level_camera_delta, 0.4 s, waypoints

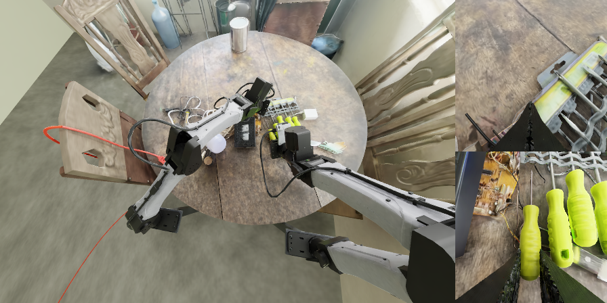R 164 552 235, -14 74 66, 98 0 21, 21. L 118 545 439, 37 69 63, 87 -1 -50, 0. Camera 589, -8 94 33, 100 8 0

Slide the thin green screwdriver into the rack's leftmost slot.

R498497505501500500490 L496508497498500502500
